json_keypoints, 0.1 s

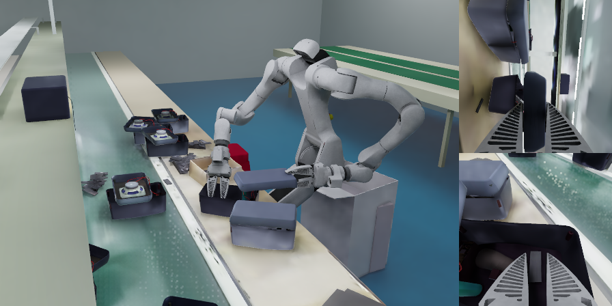R 446 93 43, 30 59 -75, 89 -46 -1, 35. L 165 188 146, 99 -11 3, -3 0 100, 43. Camera 978 1680 869, -33 -88 -34, -94 35 0
{"right": {"points": [410.3, 22.1, 133.1, 421.7, 105.8, 43.6, 470.6, 80.7, 43.2]}, "left": {"points": [45.9, 201.3, 142.4, 164.1, 187.7, 177.8, 166.1, 187.6, 114.6]}}

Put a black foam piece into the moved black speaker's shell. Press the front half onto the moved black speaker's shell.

{"right": {"points": [410.6, 21.7, 133.0, 421.5, 105.9, 43.6, 471.6, 80.2, 43.3]}, "left": {"points": [45.8, 201.3, 142.3, 164.7, 187.8, 156.1, 165.3, 187.8, 136.2]}}
